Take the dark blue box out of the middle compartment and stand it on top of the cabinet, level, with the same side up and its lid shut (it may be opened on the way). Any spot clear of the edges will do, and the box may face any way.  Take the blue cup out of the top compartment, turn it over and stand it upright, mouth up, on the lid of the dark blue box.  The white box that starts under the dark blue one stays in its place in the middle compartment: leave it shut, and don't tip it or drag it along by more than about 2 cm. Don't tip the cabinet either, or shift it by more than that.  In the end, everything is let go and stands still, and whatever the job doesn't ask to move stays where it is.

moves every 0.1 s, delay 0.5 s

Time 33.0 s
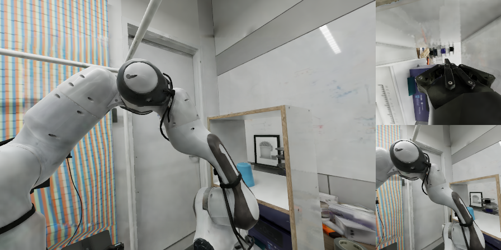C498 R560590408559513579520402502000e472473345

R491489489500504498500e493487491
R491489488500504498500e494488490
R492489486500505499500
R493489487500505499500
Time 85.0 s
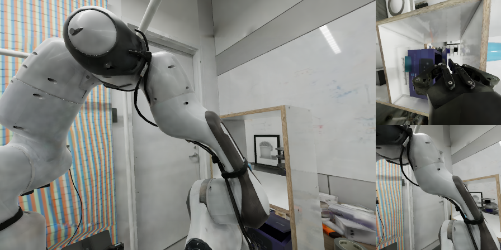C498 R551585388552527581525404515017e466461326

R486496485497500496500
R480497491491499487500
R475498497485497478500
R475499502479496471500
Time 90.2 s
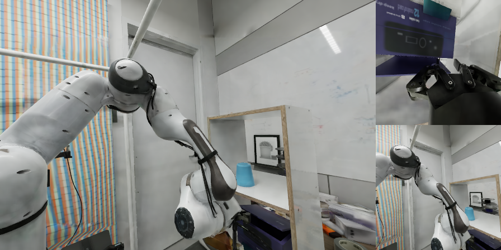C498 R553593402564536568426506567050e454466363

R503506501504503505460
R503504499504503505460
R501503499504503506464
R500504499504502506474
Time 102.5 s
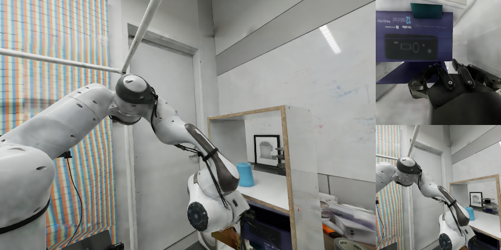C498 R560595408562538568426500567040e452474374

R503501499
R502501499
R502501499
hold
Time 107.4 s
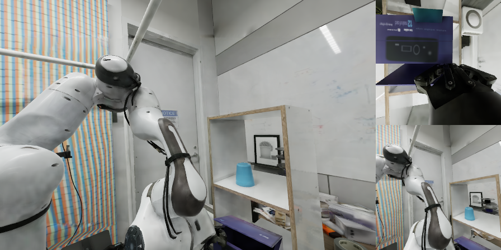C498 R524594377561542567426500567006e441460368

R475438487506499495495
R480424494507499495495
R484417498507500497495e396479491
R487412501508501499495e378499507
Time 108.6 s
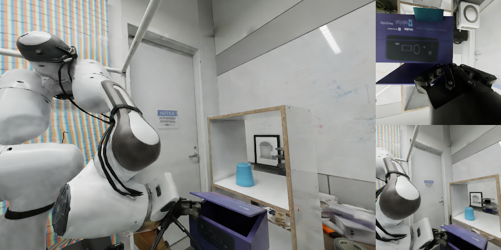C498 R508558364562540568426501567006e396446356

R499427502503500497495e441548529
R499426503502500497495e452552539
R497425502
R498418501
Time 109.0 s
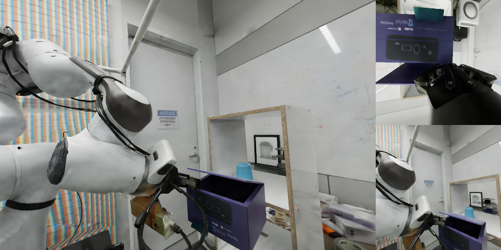C498 R507540363561540569425500566006e374448344

R498411503e486541545
R498407504503498499495e498534546
R498409502
R498411499
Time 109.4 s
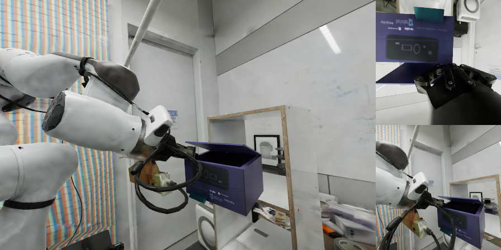C498 R507520363562538568426501567006e358459348

R498411501e522507534
R498410502502498501495e529500531
R501415503
R504420504
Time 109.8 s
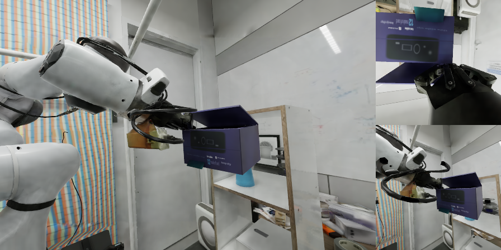C498 R507499364563537569426501567006e353468356

R512434514500498502495e537485518
R520445523501497503495e539482515
R530464528501497503495
R537477533502497503495
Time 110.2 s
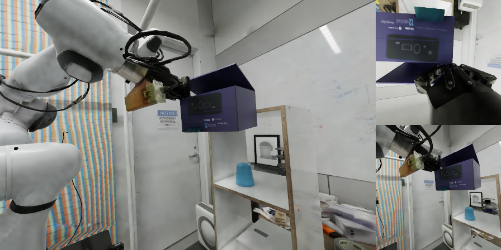C498 R507472364564535568426502568006e357472366

R539485536502496502495
R540487536502497501495e536485510
R540487536503498501495e535487510
R541487535
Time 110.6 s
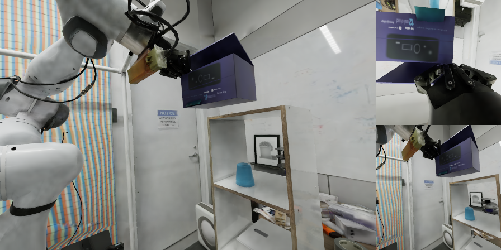C498 R511457368565537567427503569006e364470371

R532486527
R532485527
R533484529503498499495
R538485534503498499495
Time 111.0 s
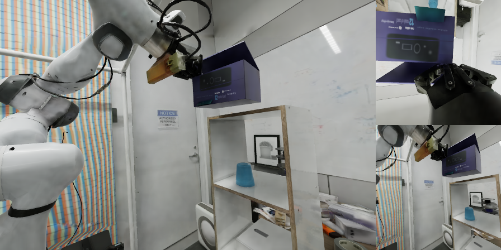C498 R521458379562538568426501567006e372468375

R532486528503498500495
R533486529503498500495
R535485530503499500494
R539485534503499499494e535491504
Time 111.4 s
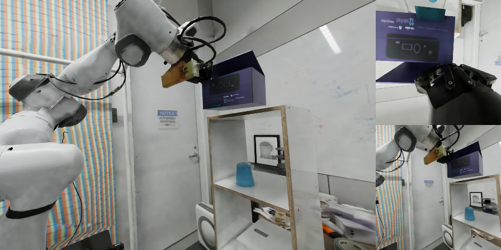C498 R529459388563538568426501567006e378467378

R532485528503498500494
R532487527503498500494
R530488524503498500495
R528488524504498499495
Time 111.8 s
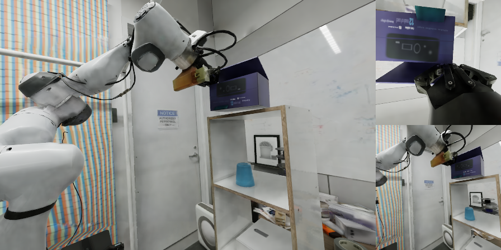C498 R537460396563539568426502567006e384466379

R525487522504498499495
R520490517504498499495
R516492513503498500495
R512493510503498500495
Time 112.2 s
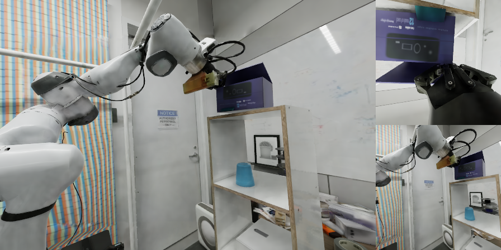C498 R544461403562539568426502567006e389466381

R511495508504498500495
R510495507504498500495
R508497506504498500495
R508498505503498500495
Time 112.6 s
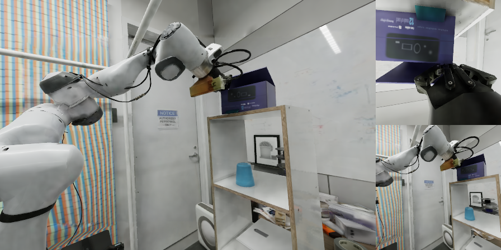C498 R550463409563539567426502567006e394466383

R507500504503498500495
R506500504502497500495
R506500504502497500495
R505501504502497500495
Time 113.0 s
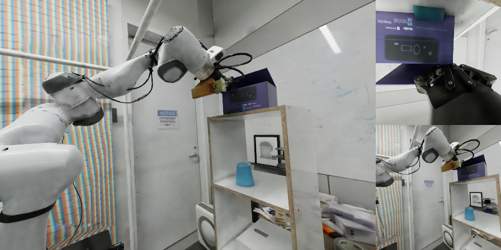C498 R551464410563539567426501568006e395466383

R505501504502497500495
R505501503501497500495
R505501503501497500495
R505501503
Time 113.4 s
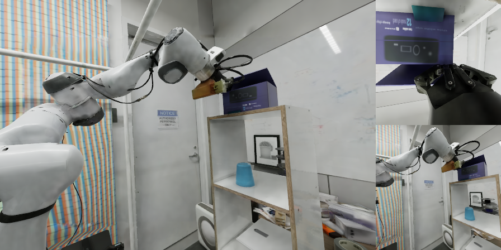C498 R552464410563538568427501568006e395466383

R504501503
R504501503
R503501503
R502501502
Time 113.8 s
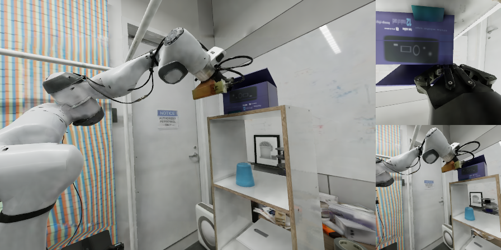C498 R552464410563537568427501568006e395466383

R501501502
R500501502
R500501502
hold
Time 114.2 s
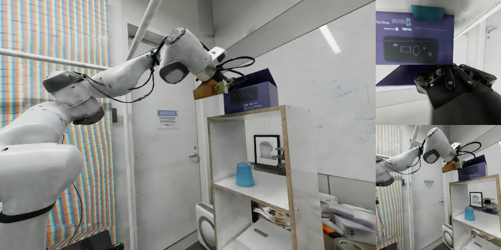C498 R553464410563536569426500567006e396465382

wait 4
R499501501500499500529
R499501501500499501529
R499501501500499501526
R499499499500500500517
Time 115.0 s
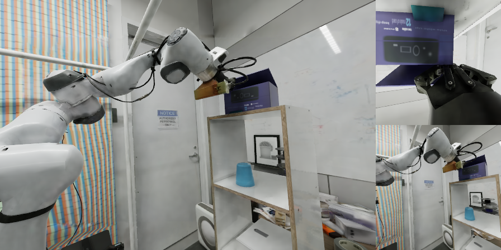C498 R553464411562536569426500567006e397465382

R500499496500501500507
R500499496
R500499496
R499499497
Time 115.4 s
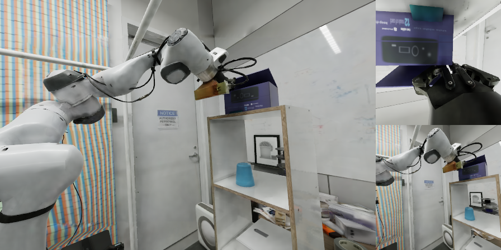C498 R553465412561537570425500566027e397464382

R499499498
R499499498
R499499498
R499499498
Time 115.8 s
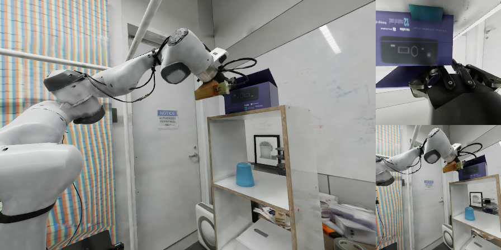C498 R553465412561537570425500566034e397464382

R498495499
R498492499
R493490494
R487488489
R480486484
R474486481
R471485480
R470484480
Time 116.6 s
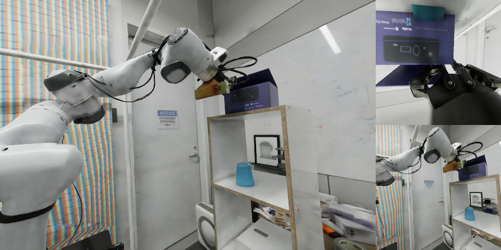C498 R554464410562537569425501567034e397464382

R477479484
R483475487
R492470492
R499466496
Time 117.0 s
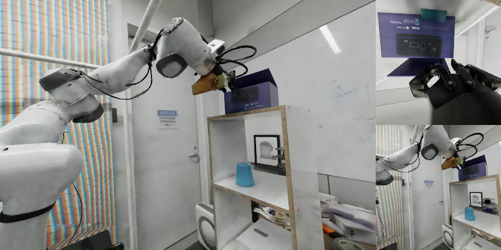C498 R550460404562537569426501567034e395463381

R510464504
R519463509
R526471515
R530480520
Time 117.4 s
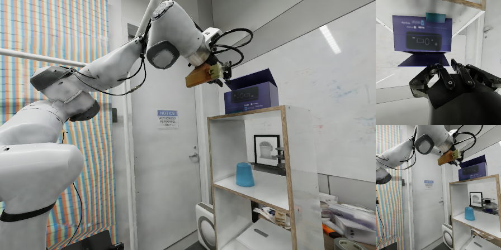C498 R545455397562536569425501567034e392462378

R527494523
R523504523
R515512518
R509517513
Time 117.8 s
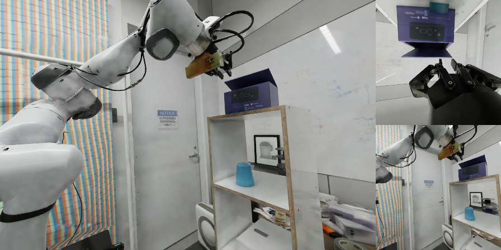C498 R547447396563536569426502567034e395460378

R506510509e501506506
R503512506502500498500e498507507
R502513503502501497500
R501513503501501497500
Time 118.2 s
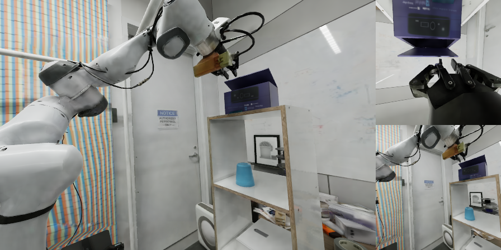C498 R554449400561539569425500566034e401459377

R500513504
R499511505
R498510506
R498507506
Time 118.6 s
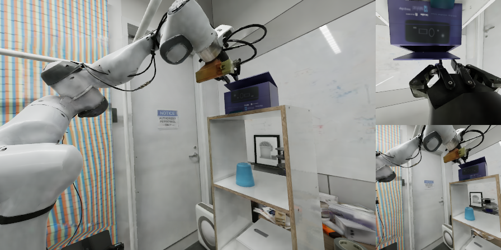C498 R555453401560538570425499566034e402459378

R498506506501501497500
R498506506501501497500
R498507506501501497500
R499505506501501497500
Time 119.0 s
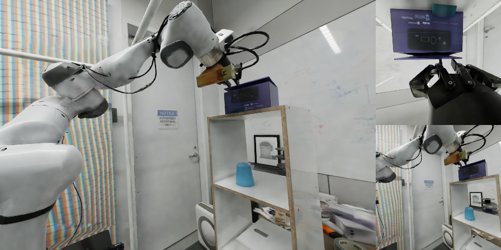C498 R555458400560539570425499566034e402460378

R499503506500501497500
R499503506
R499503506
R499503506
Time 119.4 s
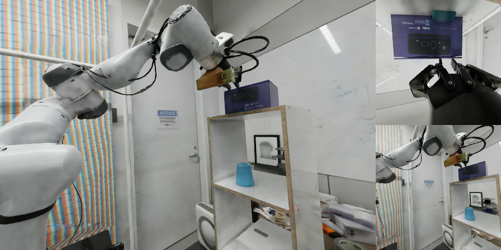C498 R555460400560538570425498566034e401460379

R499503506
R499503506
R499503505
R499503503
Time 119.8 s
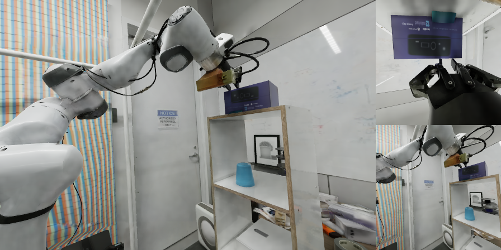C498 R555460400560538570425499566034e401461379

R500503502
R500503501
R500503501
R500503501
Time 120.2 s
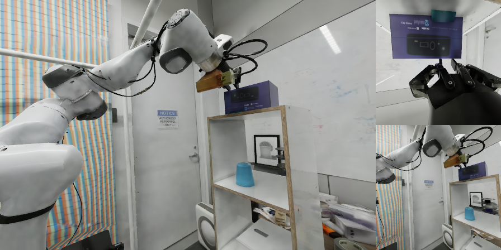C498 R555460401562537570425500566034e400461380

R490498494
R480493487
R463496474499498502540
R449499462498496502540
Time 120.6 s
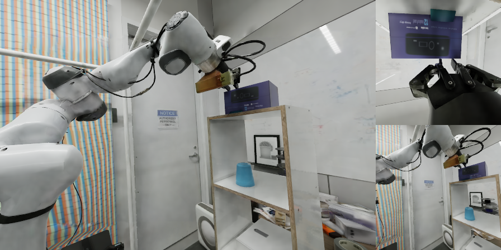C498 R555460401562536569426500567034e399462380

R442506455498495503540
R441512453499495502540
R450525459500495502531
R458536465500495501522
R471551473501496500513e486510504
R481560478501496499500e494509506
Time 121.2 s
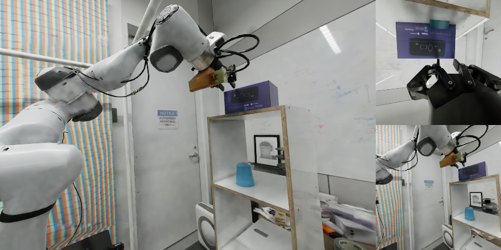C498 R544461393561538570425501566056e392462379

R489563482503497498500
R494565485504497497500
R500563490505497497500
R505561494506497496500
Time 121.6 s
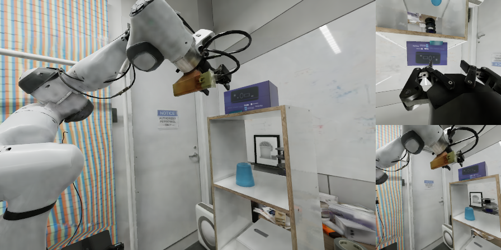C498 R533473382558539572422500563088e385463377

R513558501507497496500e531485496
R521557504508498495500e543480493
R530555509509498495500
R535553514510499494500
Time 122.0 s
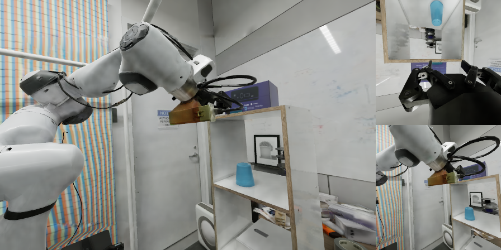C498 R530496376557538573421501561088e385465379

R539549517511499494500
R543545519511499494500
R542534518511499494500
R540523515511499494500
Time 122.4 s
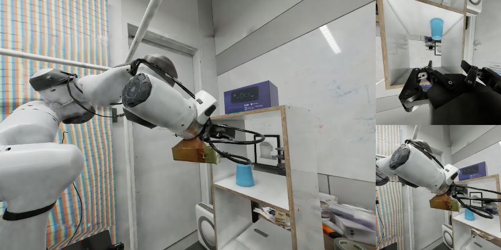C498 R532516378557535575420502560088e390463379

R533509511510500495500e552491481
R527500508509500495500e539495486
R521490505507499496500
R516485504506499496500
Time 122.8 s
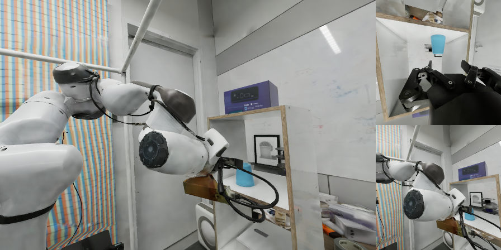C498 R539542383557530576420501560088e408460379

R514481502506499496500
R513480501506500496500
R512480501506500497500
R512480500506500497500
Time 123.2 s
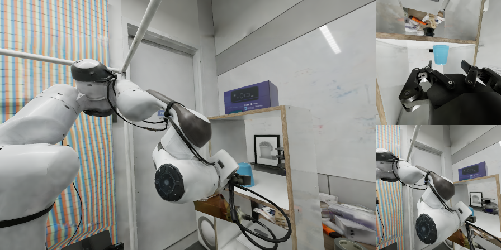C498 R544550385558526577420501560088e420460377

R510483500505500498500
R507488499504500498500
R503493500
hold
